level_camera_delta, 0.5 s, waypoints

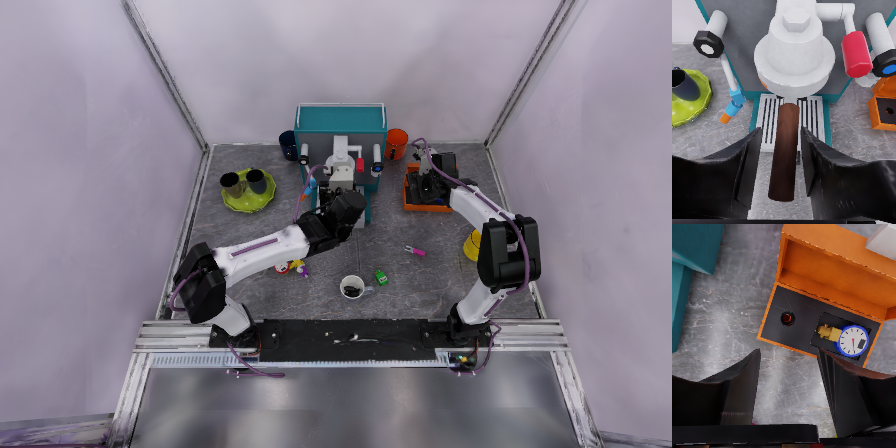R 268 852 602, -15 74 65, 95 -6 29, 62. L -9 713 507, -4 27 96, 100 3 4, 40. Camera 951, -1 87 50, 100 1 0

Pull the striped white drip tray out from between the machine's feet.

R500500500500500500501 L510508509500503496501
